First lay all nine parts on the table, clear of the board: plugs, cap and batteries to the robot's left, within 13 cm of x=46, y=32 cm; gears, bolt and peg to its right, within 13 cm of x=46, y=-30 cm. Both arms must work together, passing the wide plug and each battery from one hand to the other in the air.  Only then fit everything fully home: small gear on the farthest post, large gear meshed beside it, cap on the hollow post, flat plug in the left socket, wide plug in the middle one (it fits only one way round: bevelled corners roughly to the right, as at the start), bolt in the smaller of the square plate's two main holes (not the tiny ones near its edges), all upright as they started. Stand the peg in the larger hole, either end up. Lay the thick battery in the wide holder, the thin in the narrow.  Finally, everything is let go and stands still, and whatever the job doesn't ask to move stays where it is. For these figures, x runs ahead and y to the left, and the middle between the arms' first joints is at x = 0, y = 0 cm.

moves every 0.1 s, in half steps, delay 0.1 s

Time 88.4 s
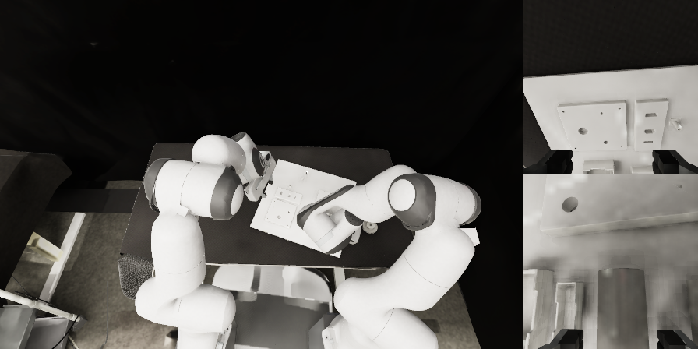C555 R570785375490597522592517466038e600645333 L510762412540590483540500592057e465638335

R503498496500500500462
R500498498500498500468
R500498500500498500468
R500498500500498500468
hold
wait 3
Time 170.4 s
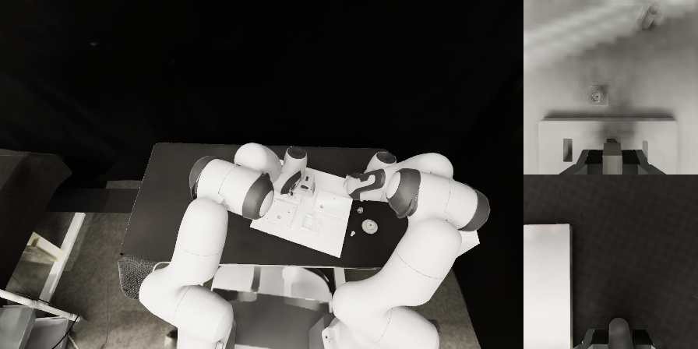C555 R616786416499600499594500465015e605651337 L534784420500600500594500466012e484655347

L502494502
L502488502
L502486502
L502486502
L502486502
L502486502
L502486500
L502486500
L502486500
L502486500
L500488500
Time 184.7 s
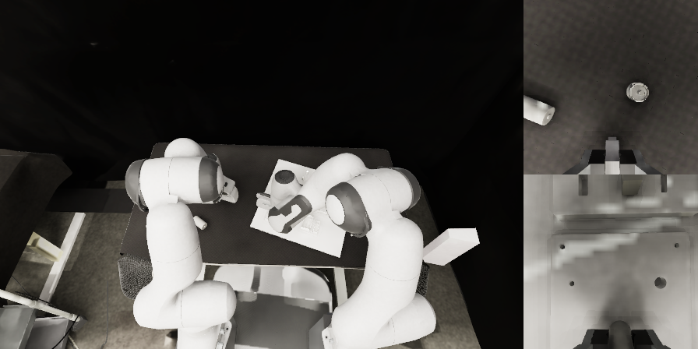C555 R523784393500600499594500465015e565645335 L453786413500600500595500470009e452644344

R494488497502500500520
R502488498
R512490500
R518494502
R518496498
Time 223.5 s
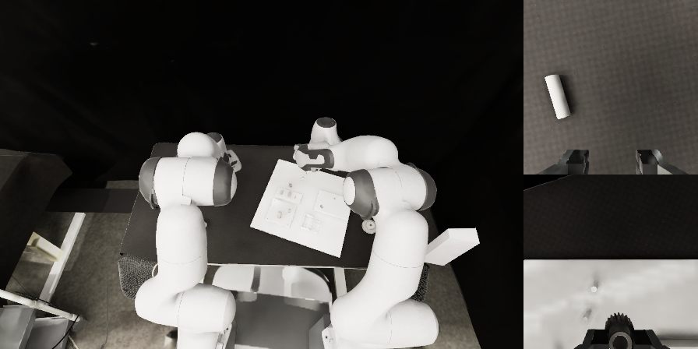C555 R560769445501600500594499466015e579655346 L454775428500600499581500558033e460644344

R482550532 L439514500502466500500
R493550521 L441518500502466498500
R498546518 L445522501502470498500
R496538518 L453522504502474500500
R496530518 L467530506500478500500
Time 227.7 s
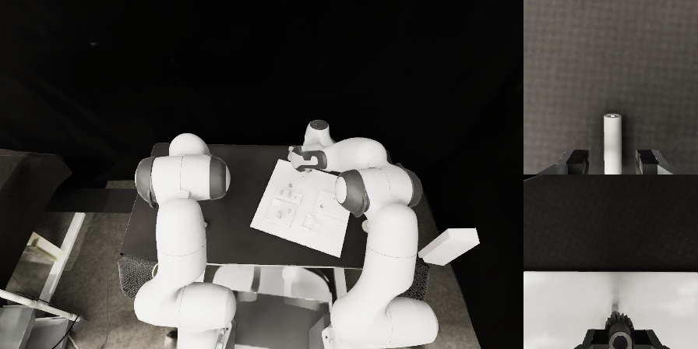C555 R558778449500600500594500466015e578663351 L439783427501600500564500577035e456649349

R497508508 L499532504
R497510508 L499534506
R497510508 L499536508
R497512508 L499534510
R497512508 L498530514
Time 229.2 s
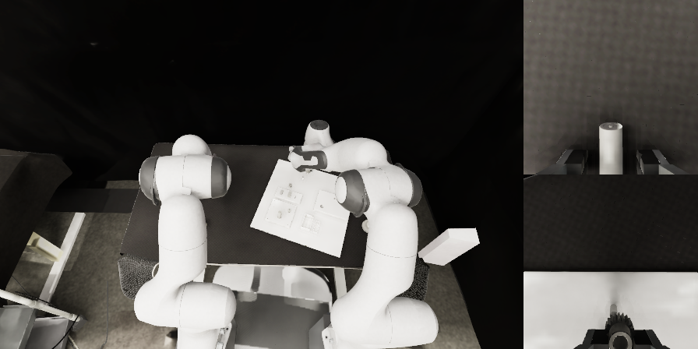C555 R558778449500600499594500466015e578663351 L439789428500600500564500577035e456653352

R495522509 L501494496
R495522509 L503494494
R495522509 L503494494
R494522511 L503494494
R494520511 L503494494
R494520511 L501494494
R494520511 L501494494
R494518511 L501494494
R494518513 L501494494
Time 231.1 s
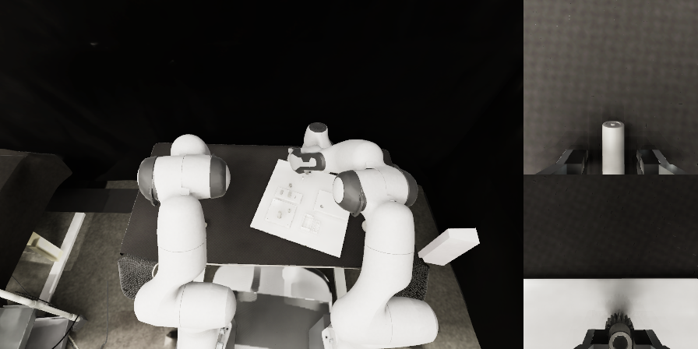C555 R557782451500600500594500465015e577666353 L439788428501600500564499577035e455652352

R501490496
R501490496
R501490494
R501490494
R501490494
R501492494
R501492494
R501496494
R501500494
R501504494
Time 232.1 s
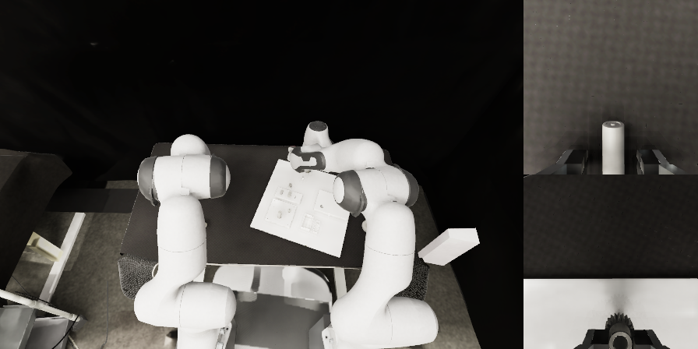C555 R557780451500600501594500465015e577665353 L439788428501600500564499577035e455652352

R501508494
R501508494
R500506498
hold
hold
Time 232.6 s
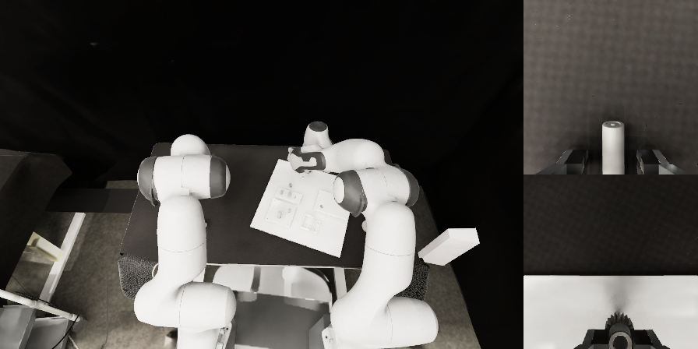C555 R557781450500600500594500465015e577665353 L439788428501600500564499577035e455652352

R500504500 L500502502500500502465
R500504498 L500502502500500502465
R500506498 L500502502500500500477
R501506496 L500502500500500500487
R501506496 L500502500500500500487
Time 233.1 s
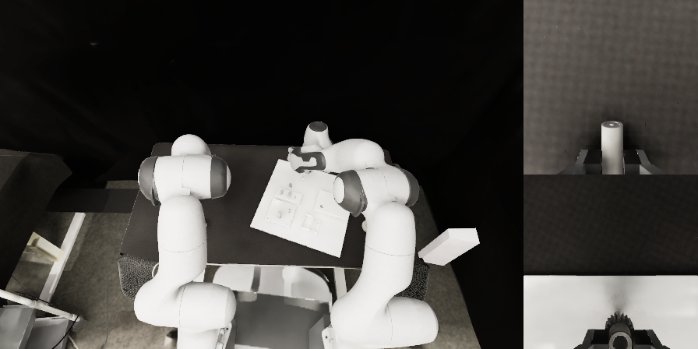C555 R557781450500600500594500465015e577665352 L439788428501600500564500577014e455652352

R501506496 L500502500500500500487
R499508494
R499508494
R499508494
R499508494
R499508494
R499508494
R499508494
R499508494
R499508494
R499508494
R501508494
R501508496
R501508496
R500510498
R500510498
R500510500
R500510500
R502512502
R502512502
R502512502
R502512502
R502512502
R502512502
R502512502
R502512502
R502512502
R502512502
R501512504
R501512504
R501512506
R501514506
R501514508
R503514508
R503514510
R503514510
R503514510
R503514510
R503514510
R503514510
R503514510
R503514510
R503514510
R501510508
R501506506
R501500504
R501496504
R502492502
R500486500
R501484496
R503484492
R503484492
R503484492
R503484492
R503484492
R503484492
R503486494
R502488498
R501488504
R499488508
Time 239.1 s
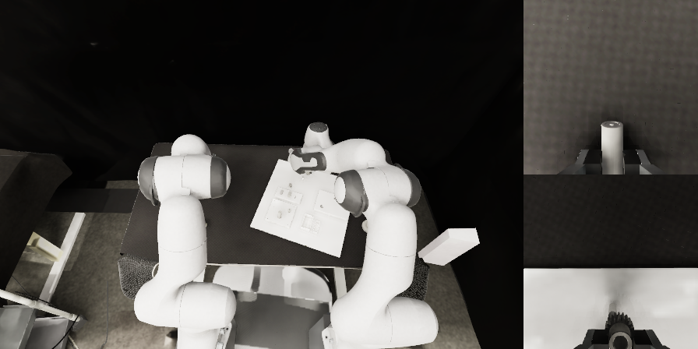C555 R558780448501600499594499465015e577663352 L439788428501600500564499577014e455652352

R497490510
R495494507
R495498505
R497500506
R499502504
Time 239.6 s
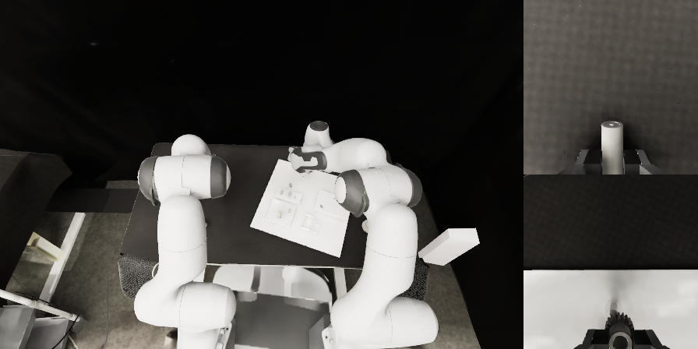C555 R557778448500600500594500466015e578663351 L439788428501600500564499577014e455652352

R501502504
R499502504
R499502506
R499502506
R497504504
R499504504
R500506502
R500506502
R500506502
R500506502
R500506502
R500504502
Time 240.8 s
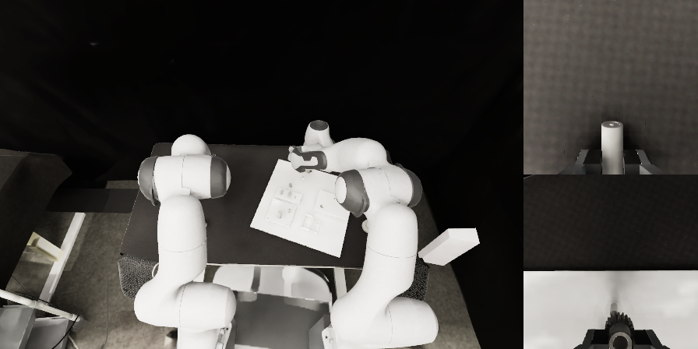C555 R558778449500600500594500465015e578663351 L439788428501600500564499577014e455652352

R499504504
hold
R499504504
R499506506
R499506504
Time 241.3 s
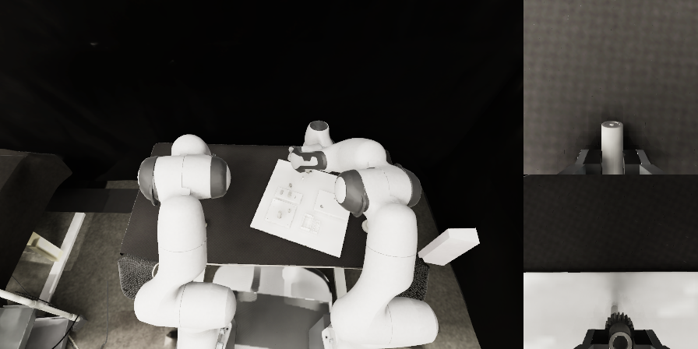C555 R558779449500600500594500465015e578664352 L439788428501600500564499577014e455652352

R499506504
R500504502
R500504502
R500504500
hold
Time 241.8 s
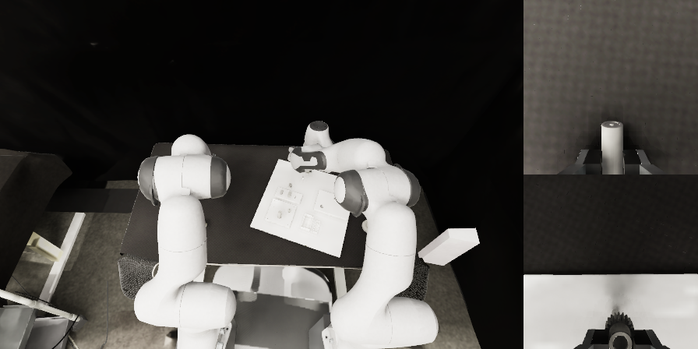C555 R558780450500600500594500465015e578665352 L439788428501600500564499577014e455652352

R500504500
hold
R500504500
R500506500
R500506500
R500508502
R500508502
R500508500
R500508500
R500508500
R500508500
R500508500
R500508500
R500508500
R500508502
R498508502
R497508504
R497508504
R497508506
R497506504
R499502504
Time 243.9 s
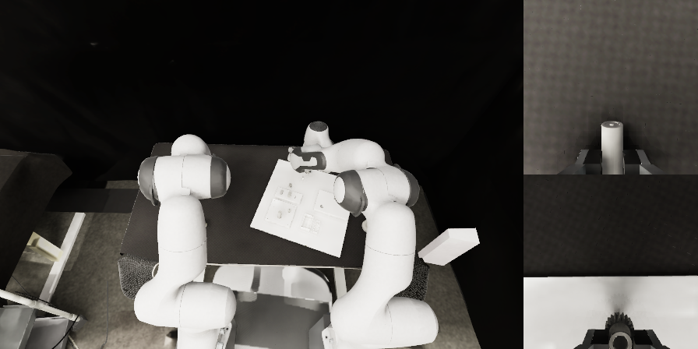C555 R557782450500600499594500465015e578666353 L439788428501600500564500577014e455652352

R499496504
R497490506
R497486506
R497486506
R497486504
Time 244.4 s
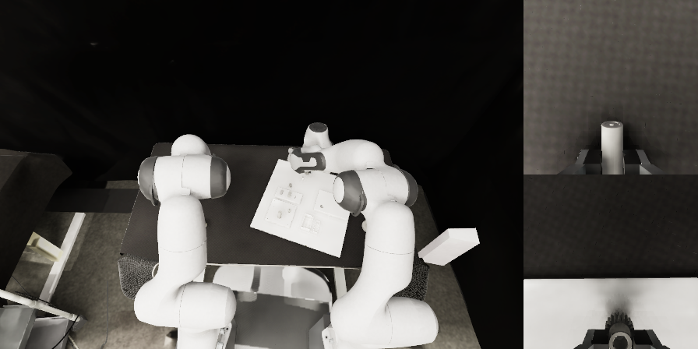C555 R557783451499600499594500465015e578667354 L439788428501600500564500577014e455652352

R497488504
R497488504
R497488504
R497488504
R500488502
R500488502
R500488502
R500488502
R500494502
R500498502
R500504502
R500508502
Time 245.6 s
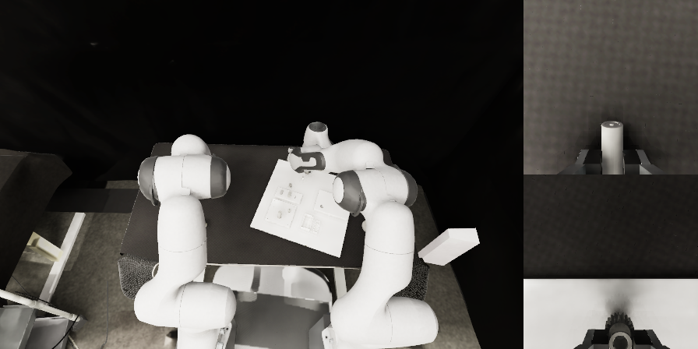C555 R557783451500600499594500466015e577667354 L439788428501600500564500577014e455652352

R502514500
R502518500
R502522500
R502528500
R502528500
R502528500
R502524500
R502520500
R502518500
R504514501
R504512501
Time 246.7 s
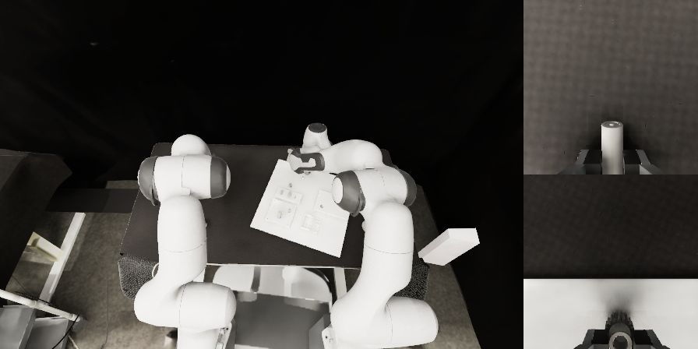C555 R557784451500600499594500466015e577668354 L439788428501600500564500577014e455652352

R504512501
R504512501
R504512501
R504512501
R502512500
R502508500
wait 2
R502504500500500500521
R502504500500500500521
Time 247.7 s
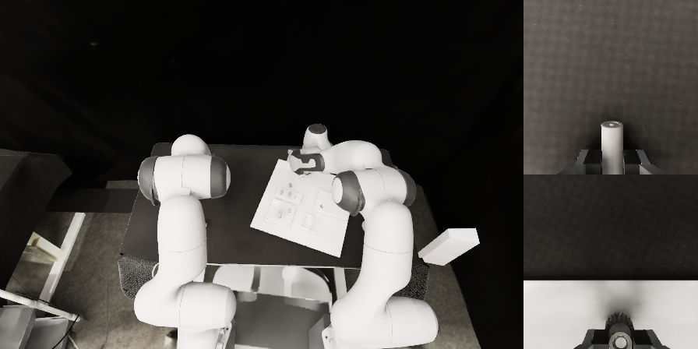C555 R557785451500600500594500466015e577668354 L439788428501600500564500577014e455652352

R502504500500500500521
hold
hold
R500492498
R500492498
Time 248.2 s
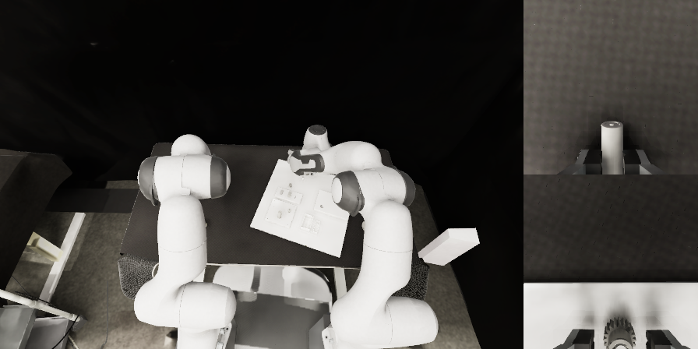C555 R557786451500600500594500465036e577669355 L439788428501600500564500577014e455652352

R500492498
R501494496
R501472494
R501448494
R513428478
R528412457
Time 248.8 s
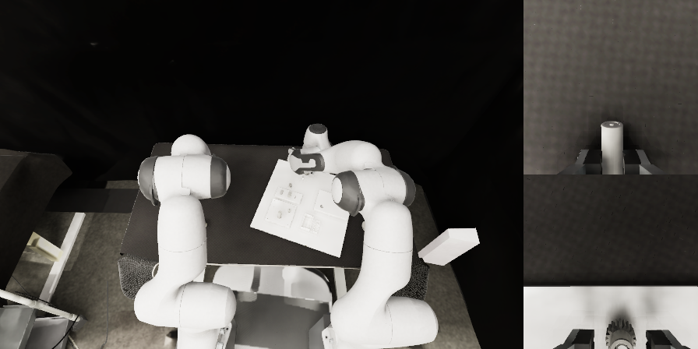C555 R558783452500600501594500465036e578667353 L439788428501600500564500577014e455652352

R548424432
R563444410
R569462394
R553476408
R548482410
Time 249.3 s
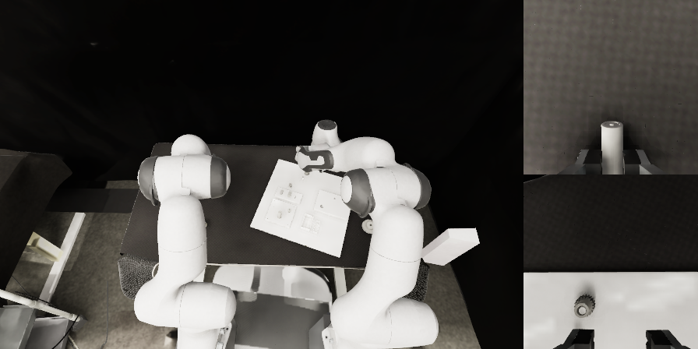C555 R568774444502600500594498465036e581657347 L439788428501600500564500577014e455652352

R546484409
R551484404
R541482419501498504500
R546482415
R548480414
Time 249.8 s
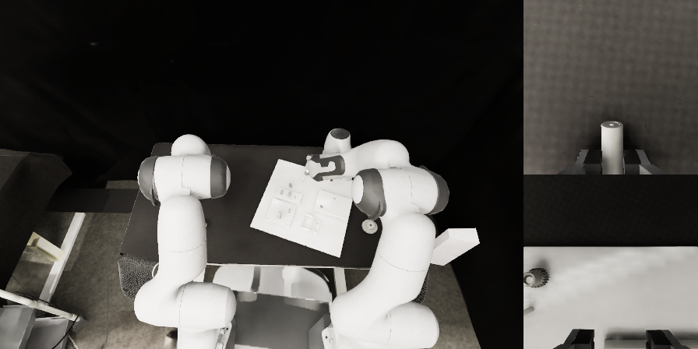C555 R578774432502600499594498466036e585650341 L439788428501600500564500577014e455652352

R553482406
R541484419
R544484415
R546486413
R553486406
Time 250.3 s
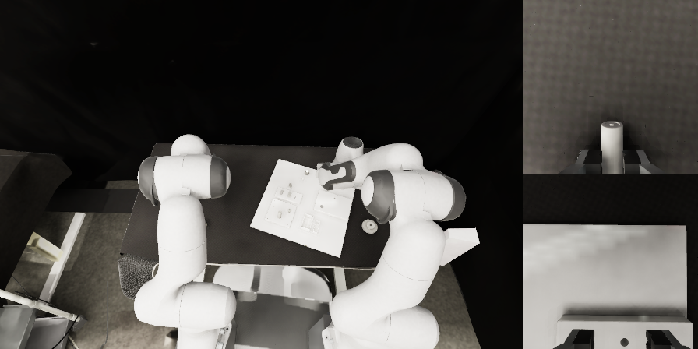C555 R587774421502600499594498467036e588644335 L439788428501600500564500577014e455652352

R543486421
R545486417501500504500
R546488415
R552490410
R541488423
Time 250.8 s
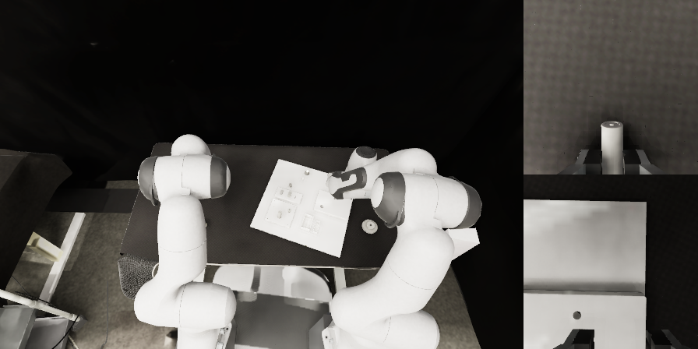C555 R597774410502600499595498469036e592640330 L439788428501600500564500577014e455652352

R545490419
R545490417
R552492410
R543492421
R547494420
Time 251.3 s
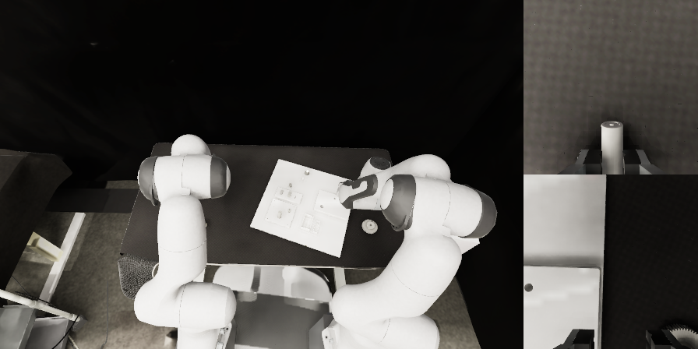C555 R607776399501600498595499469036e595638325 L439788428501600500564500577014e455652352

R543496423
R540498427504502503500
R537498432
R530496441
R521500452
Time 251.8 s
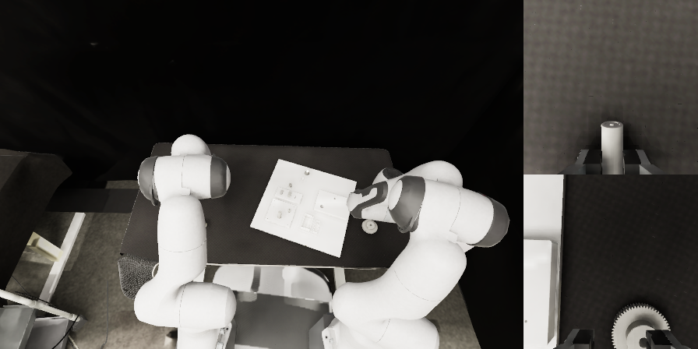C555 R615778389501600498595499469036e598637322 L439788428501600500564500577014e455652352

R511504461
R506506469
R504508472
R503512474
R505516474
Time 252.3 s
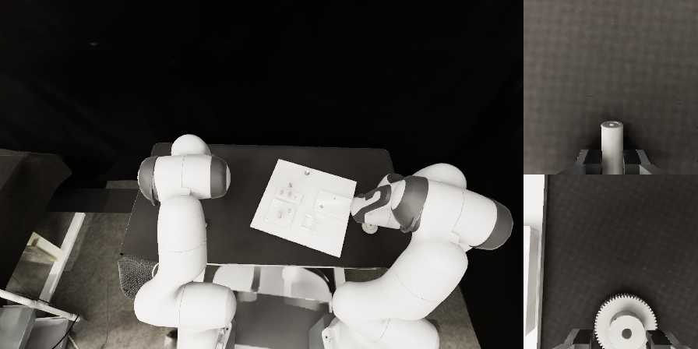C555 R617779386501600499595499469036e599637322 L439788428501600500564500577014e455652352

R505518476
R505518478
R504516482
R502514484
R502512486
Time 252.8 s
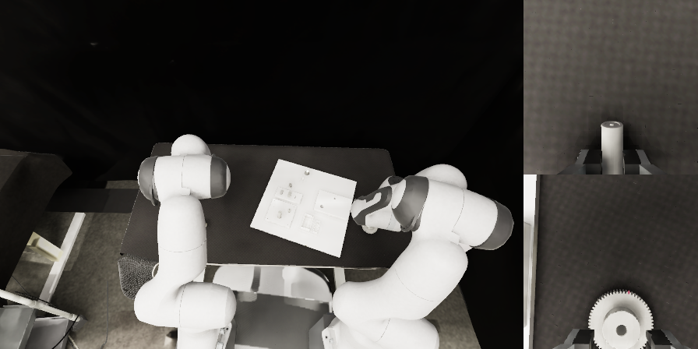C555 R618780385501600499595499469036e599637322 L439788428501600500564500577014e455652352

R502512486
R502512486
R500510488
R499508492
R501504496
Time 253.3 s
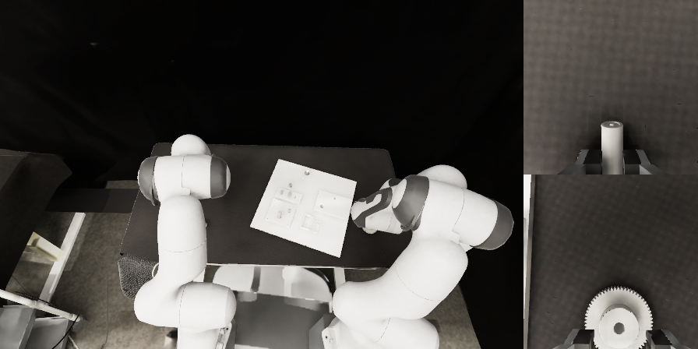C555 R618782383500600500595500469036e600637322 L439788428501600500564500577014e455652352

hold
hold
hold
R498498502
R498498502
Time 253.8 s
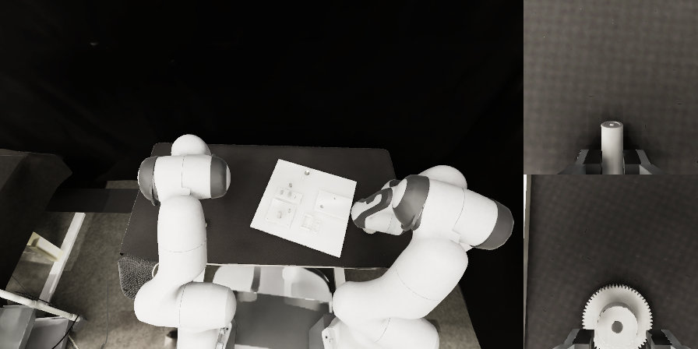C555 R618782383500600500595500468036e600637323 L439788428501600500564500577014e455652352

R498498502
R498498502
R498498502
R498498502
R498498502
R498498502
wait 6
R502506502500500500521
R502512502500500500521
R502518502500498500513
R502524502
R502526502
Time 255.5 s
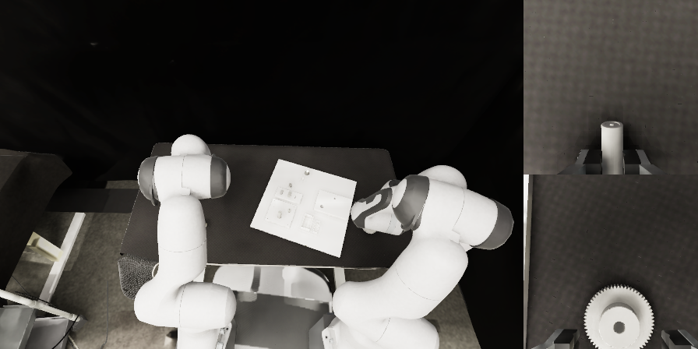C555 R618782383500600500595500468057e600638323 L439788428501600500564500577014e455652352

R502528502
R502528502
R503526504
R505522505
R505518505
